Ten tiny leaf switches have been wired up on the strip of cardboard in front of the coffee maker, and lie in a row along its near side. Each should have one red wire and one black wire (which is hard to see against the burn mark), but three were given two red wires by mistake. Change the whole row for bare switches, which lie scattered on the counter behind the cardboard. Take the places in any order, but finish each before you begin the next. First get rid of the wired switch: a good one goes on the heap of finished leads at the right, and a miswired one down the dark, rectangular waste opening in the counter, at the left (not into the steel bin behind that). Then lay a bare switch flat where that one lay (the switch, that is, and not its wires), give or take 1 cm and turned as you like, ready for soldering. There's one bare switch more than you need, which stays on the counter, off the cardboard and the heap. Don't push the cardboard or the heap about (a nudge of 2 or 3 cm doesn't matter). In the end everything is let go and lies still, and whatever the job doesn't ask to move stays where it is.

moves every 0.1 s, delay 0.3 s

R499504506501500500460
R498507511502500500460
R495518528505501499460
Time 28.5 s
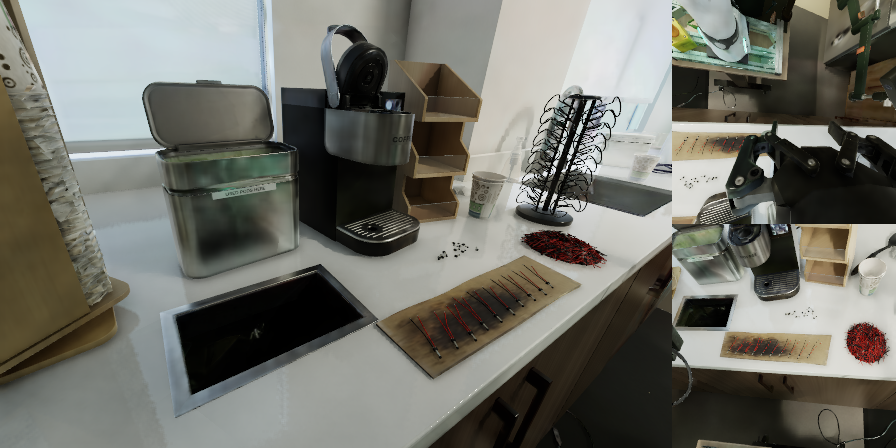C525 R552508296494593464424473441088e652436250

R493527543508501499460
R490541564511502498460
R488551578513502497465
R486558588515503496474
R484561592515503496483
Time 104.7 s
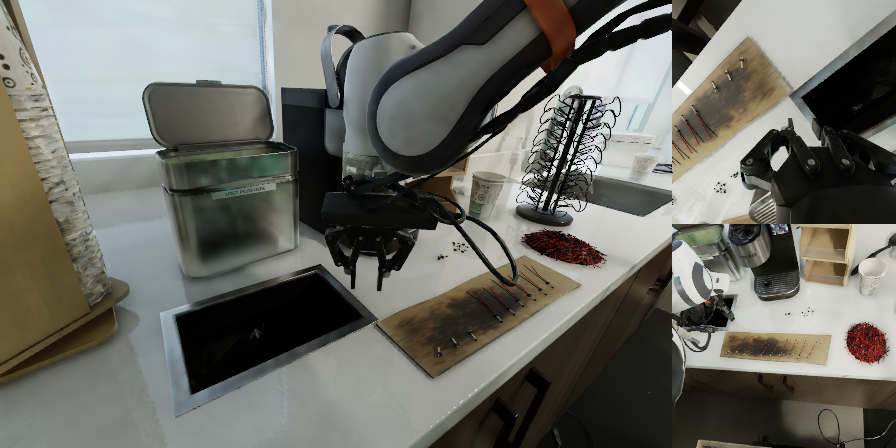C525 R521575357504600500402504520039e599447297

R569497551501534504500
R562498559501534504500
R558499566501534504500
R548501564501531504500
R539504562501528503500
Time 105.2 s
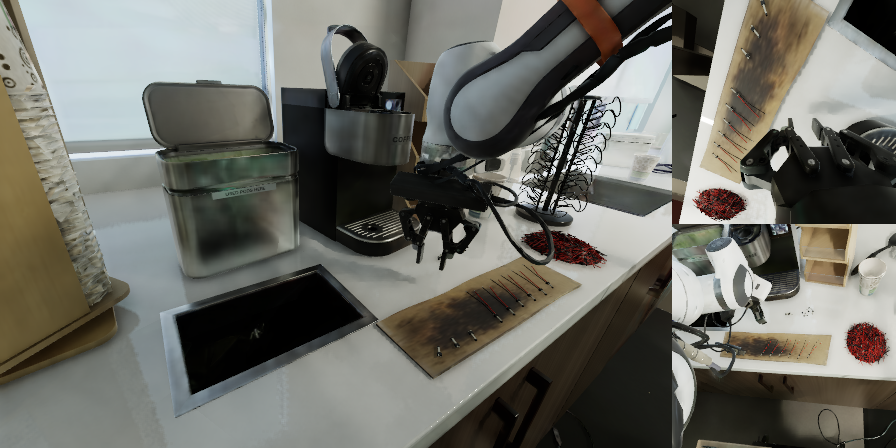C525 R551574376504600499419504559039e609443298

R526512549501521502500
R517519538500516502500
R506521523499510502500
R499520514499506502500
R496515509500504502500
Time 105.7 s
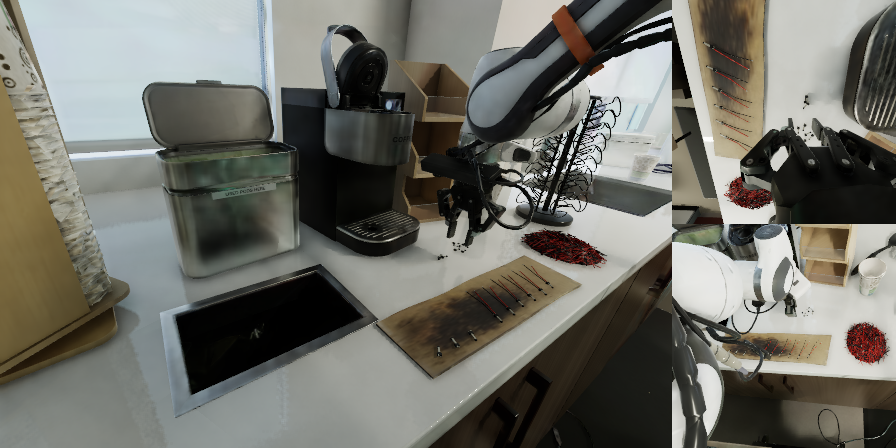C525 R569574396501600500442501582039e611445304

R495510506501502502500
R495506506501502502500
R495504505501502502500
R495503505501501503500
R495504505
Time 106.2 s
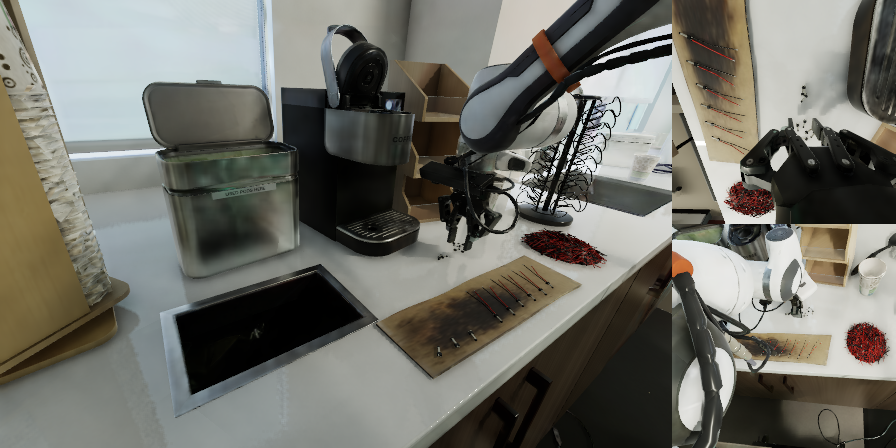C525 R570578398502600499446502584039e609448308

R496504504
R497504503
R498502502
hold
hold
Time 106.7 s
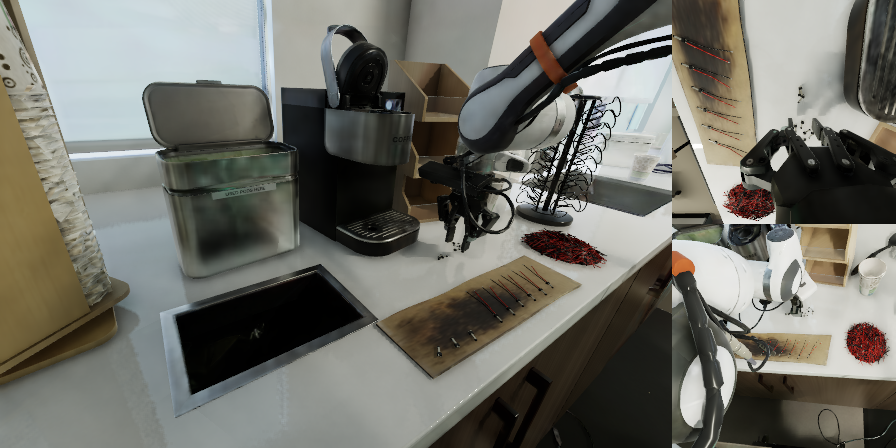C525 R569579399500600499448501585039e609448308

hold
hold
hold
hold
hold
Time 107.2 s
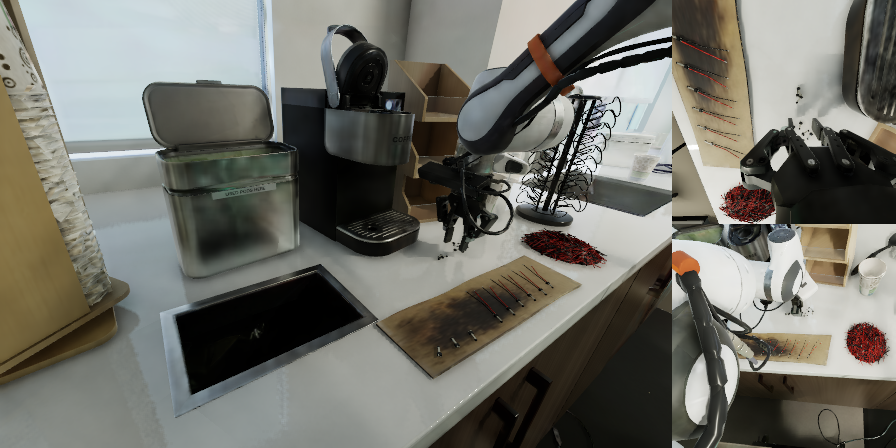C525 R569579400500600500447500585039e609449309

R500501499500501499491
R500502499500501499491
R500505499500501499494
R500508499
R500509499
R500509499
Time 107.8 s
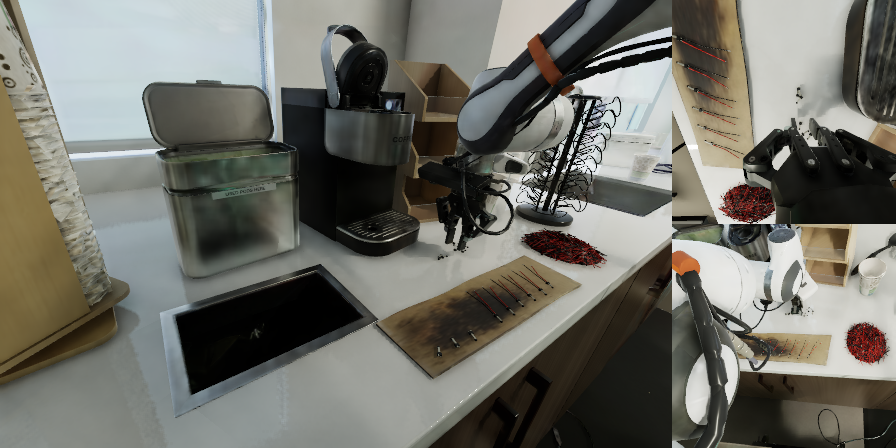C525 R569579400500600499446500584030e609449309

R499508499
R499506500
R499504500
R500502500
hold
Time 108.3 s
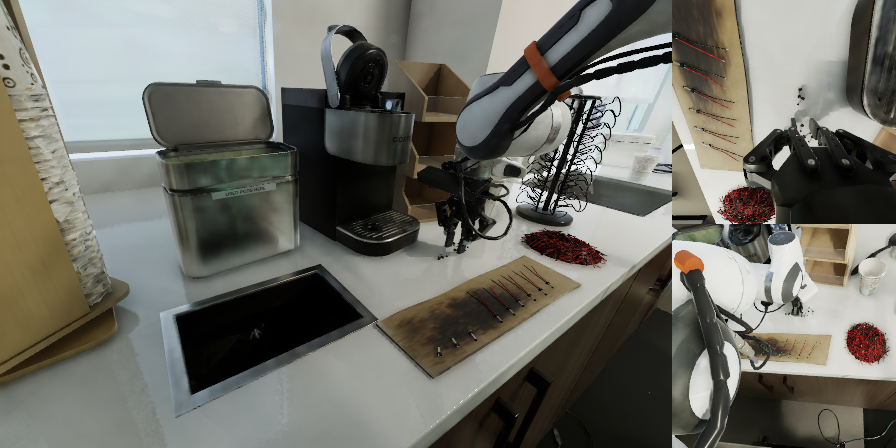C525 R569582399500600499446501584030e608450310

hold
R500502500
R500503500
R500503500
R500503499
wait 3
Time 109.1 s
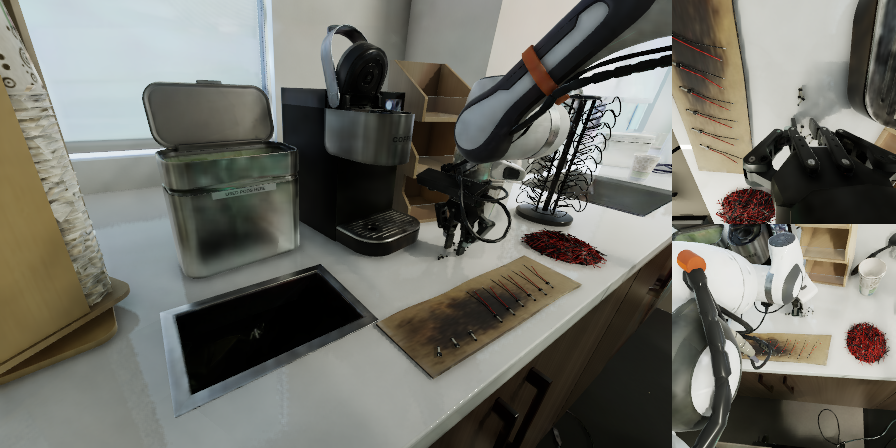C525 R569583400500600499447501584030e608450310

hold
R500501499500500500470
R500501499500500500470
R500501499500500500473
R500501499500500500482
R500501499500500500491
R500501499500500500495
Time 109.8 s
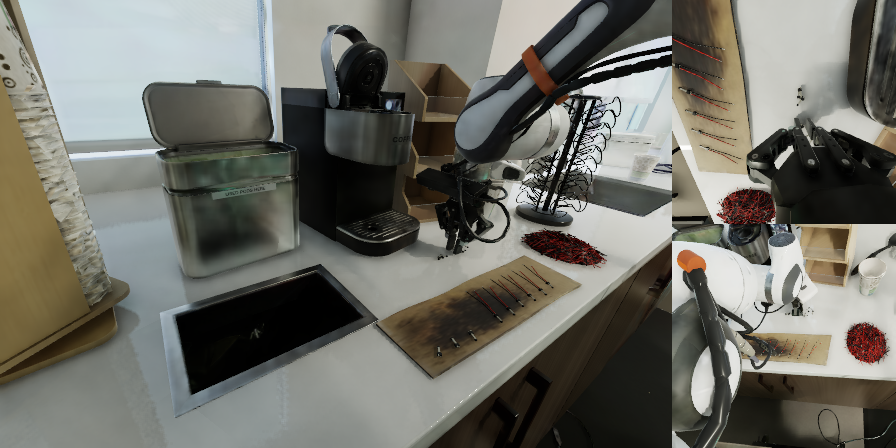C525 R569582400500600500447500585008e608450310

R500496499500500500495
R500492499500500500495
R500481496500498500495
R500471494
R499469482500490500495
R500469469499483500495
R500475445499471499495
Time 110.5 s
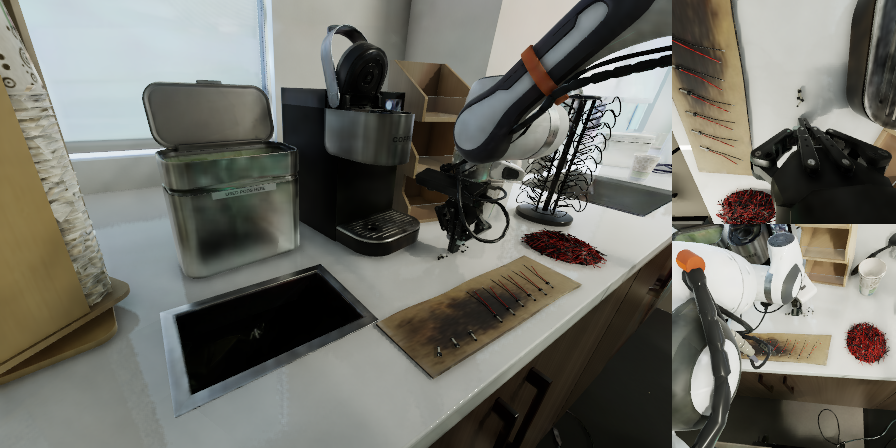C525 R568582400500600500447500585004e608449309

R500481427499463498495
R499484412499455499495
R497486405500450500495
R498486402501447500495
R499486403502446501495
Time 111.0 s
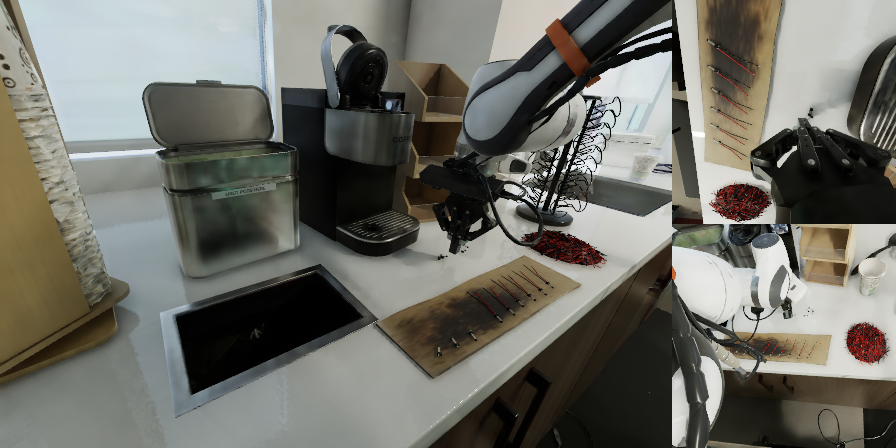C525 R564577384500600499423501564004e612443301

R500487410502449501495
R501489418502453501495
R504494437502462501495
R505499452502469501495
R506503473503479501495
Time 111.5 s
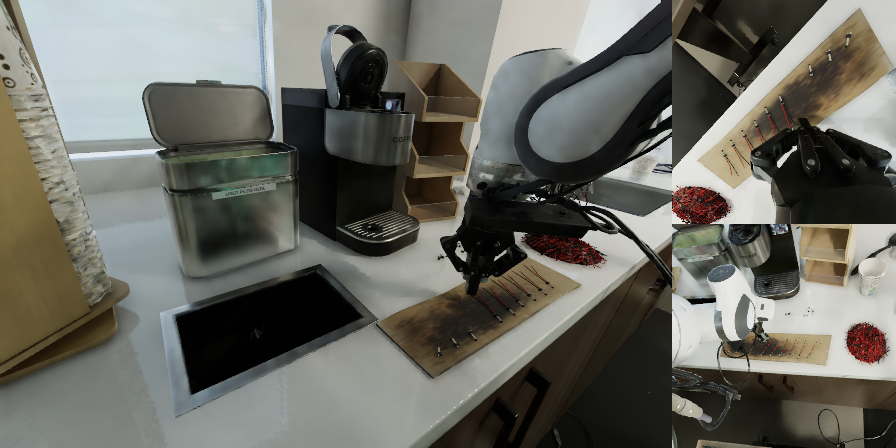C525 R558577349501600497400501508004e619437287

R506505487502486500495
R506503496502491500495
R505501501502494500495
R503500503502495500495
R503500503502496500495
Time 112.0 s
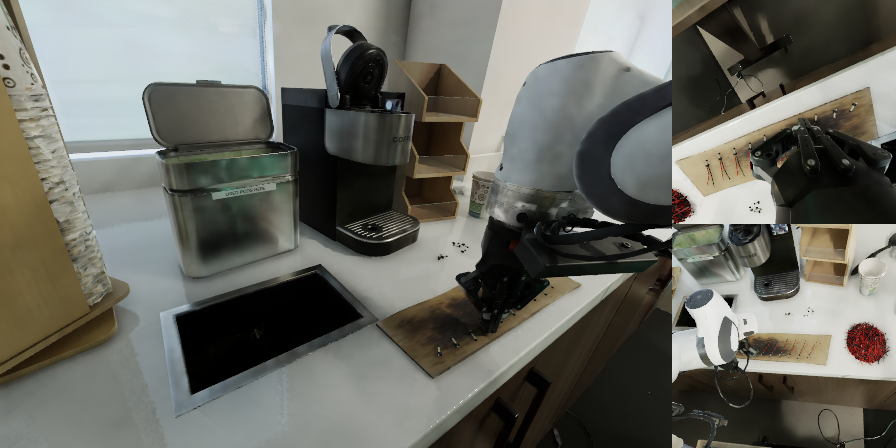C525 R559580336500600498401500484004e622435281

R502499504502496500495
R502498504501496500495
R502498504501496499495
R502498504501496499495
R502498504501496499495
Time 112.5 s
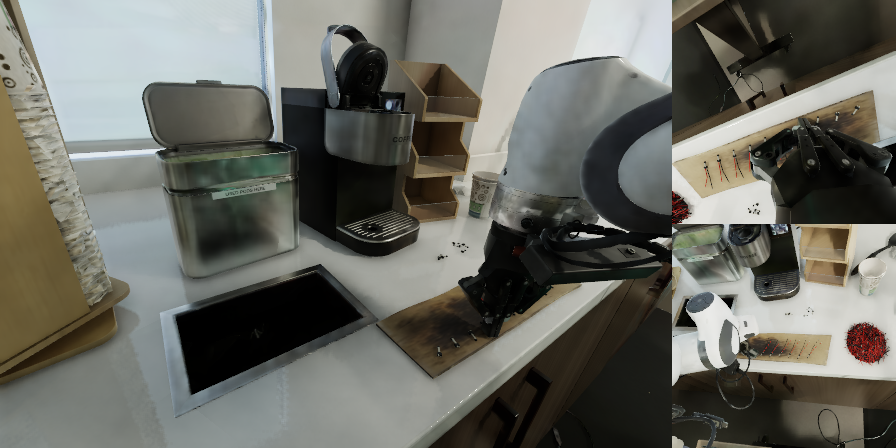C525 R559581336500600499401499483004e622435281

R502498503501497499495
R502498503
R501498503
R501498502
R500498502
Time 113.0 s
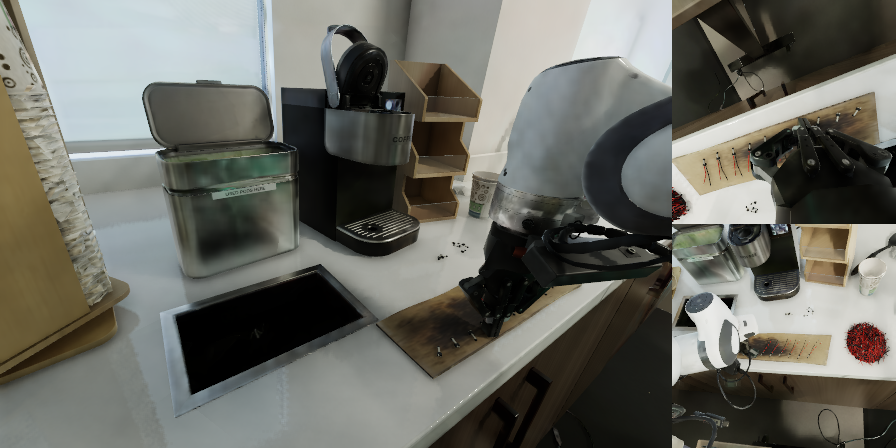C525 R559581337500600499402500480004e622435281

R500498501
R499498500
R500498499
hold
hold
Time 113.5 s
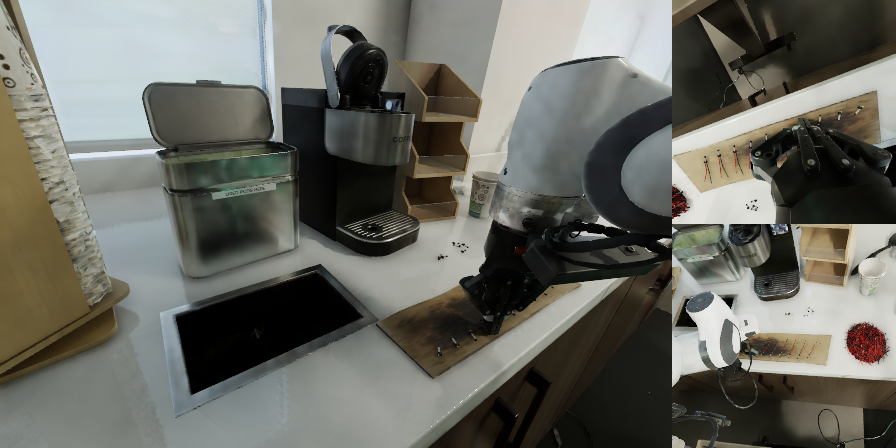C525 R559581337500600500402500480004e623435281

hold
hold
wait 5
R500500500500500500518
R500500500500500500518
R500496500500500500517
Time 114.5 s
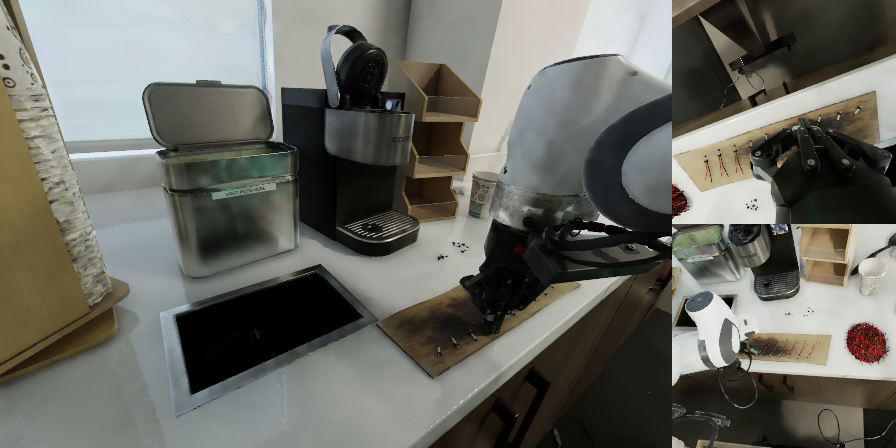C525 R560580337501600500402501480004e623435281

R500491500500500500508
R501487502
R503484503
R511488512
R518493519
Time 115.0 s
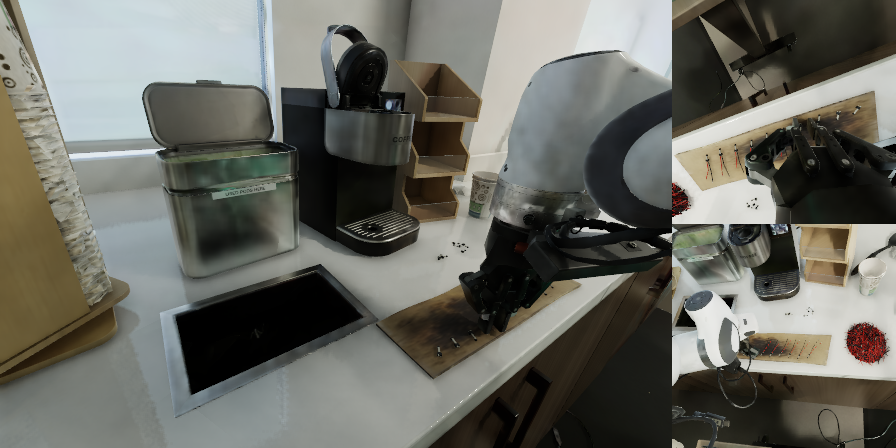C525 R560579337501600499402501480022e624434280

R521501522
R520507521
R513511514
R507515508
R502516504
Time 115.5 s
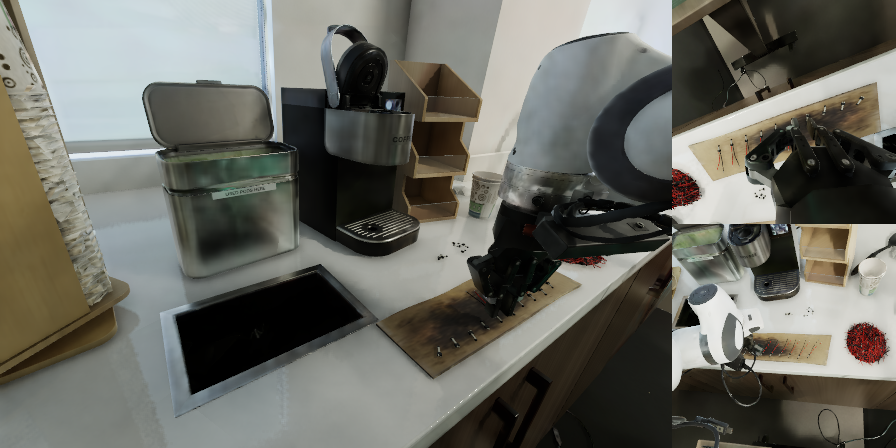C525 R565575343501600500402501481022e626434279

R500517503
R499515504
R498514505
R498512505
R498510505
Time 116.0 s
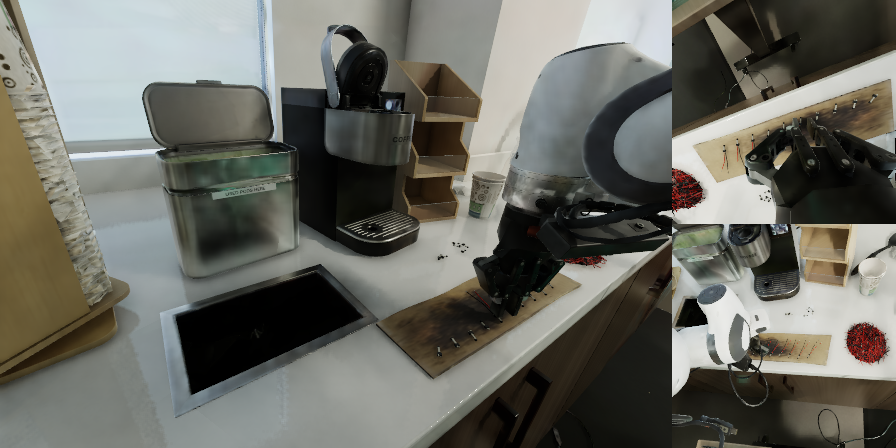C525 R567578343502600498402501481022e626434280

R498509505
R498509505
R498508505
R499508504
R499506502
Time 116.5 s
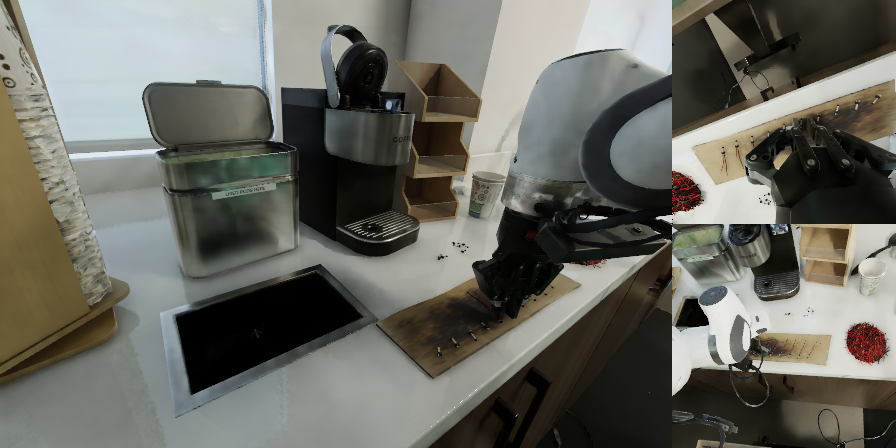C525 R567578343502600499402501481022e625434281

R499503500
hold
hold
hold
hold
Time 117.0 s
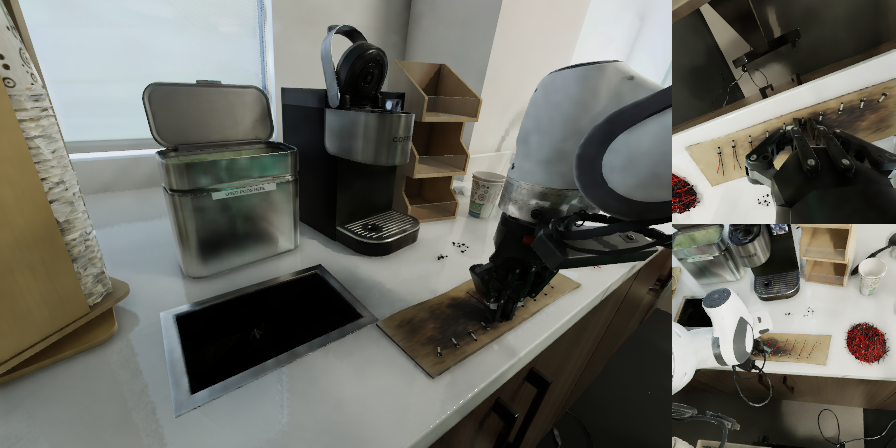C525 R567581345501600500402501480022e623435283

hold
hold
R500499500500501501477
R500499500500501501477
R500499500500501501481
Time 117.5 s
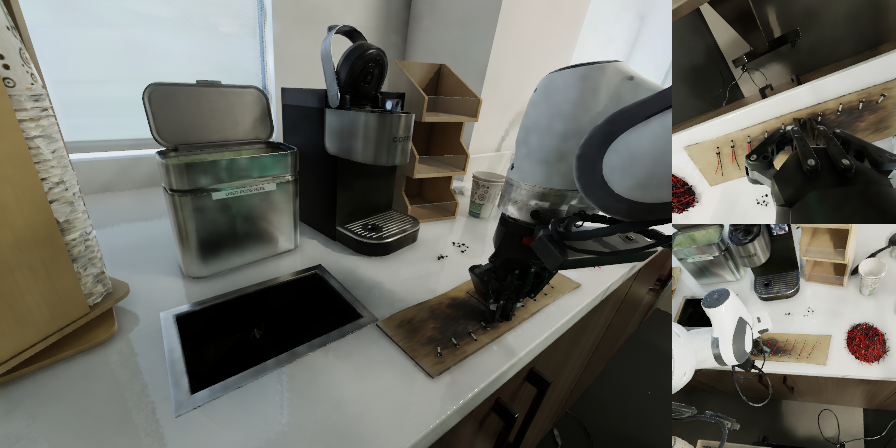C525 R566581344501600500402501480022e623435283

R500499499500500500490
R500494499500500500495
R500490499500500500495
R501477500500500500495
R503466500
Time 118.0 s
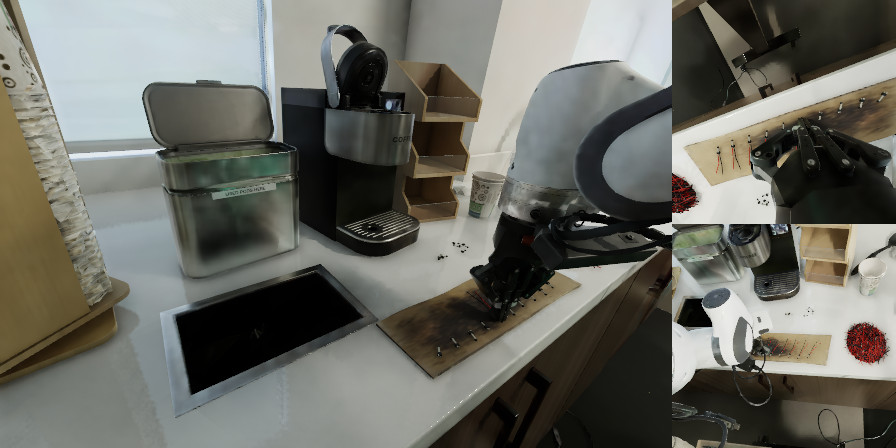C525 R566581345501600500402500480004e624435282

R513460505
R522458512
R539467526
R553478536
R566488547
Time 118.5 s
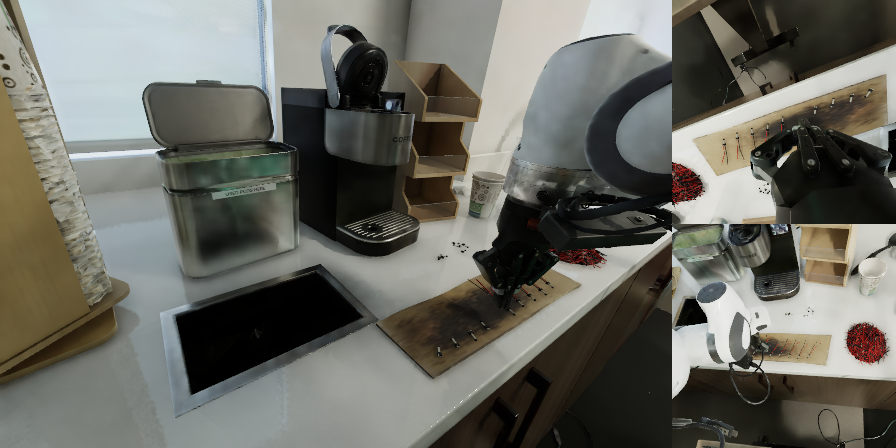C525 R567572346499600501402499480004e629434279

R573495552498499497495
R575497555498499497495
R575498557498499497495
R574500559498498497495
R574502560498498496495
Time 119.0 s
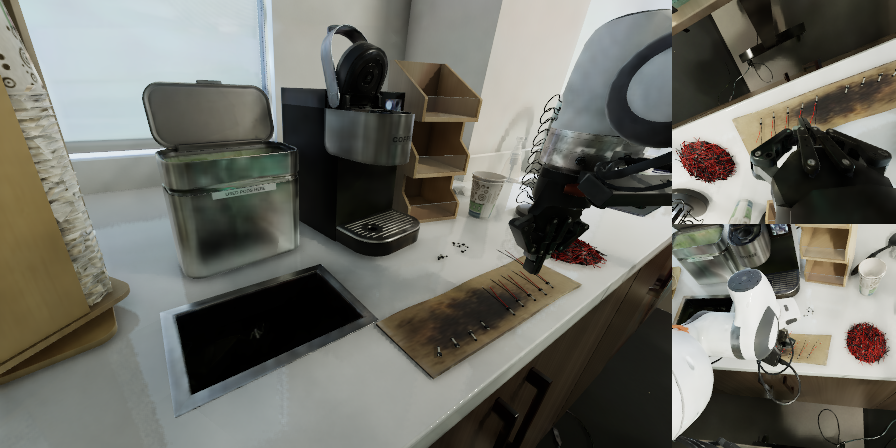C525 R589566362497600501402498481004e636433277

R573504561497498496495
R572505561497499497495
R568506560496499497495
R564506558496499497495
R553510549496498498495
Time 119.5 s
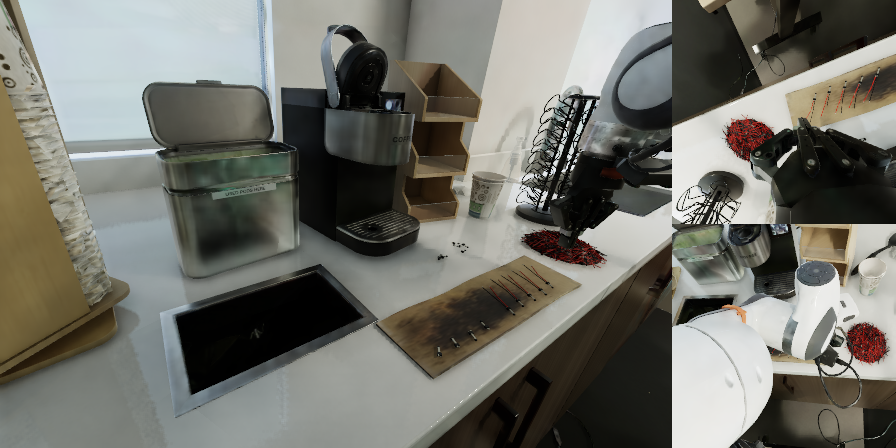C525 R617565383498600503402499481004e636434284

R543515542496498498495
R527518529496498498495
R516520520496499498495
R507516512496499499495
R502511508497499500495
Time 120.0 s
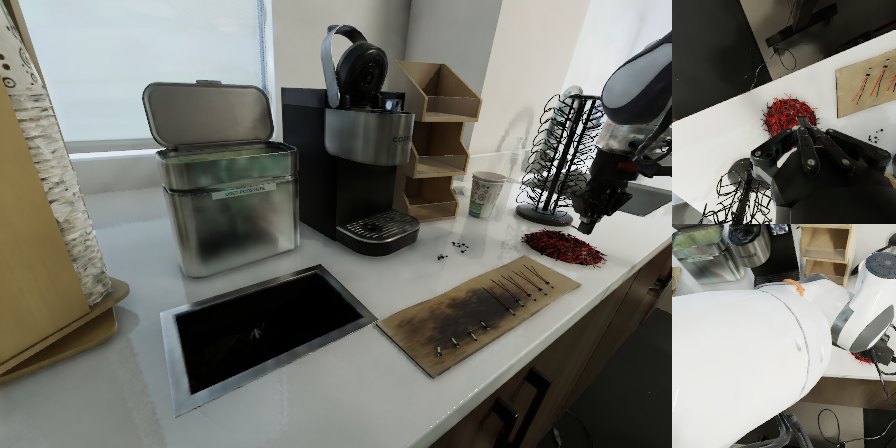C525 R637567399499600503402500481004e632438296

R501506506
R501503505
R501502505
R501502504
R501503503
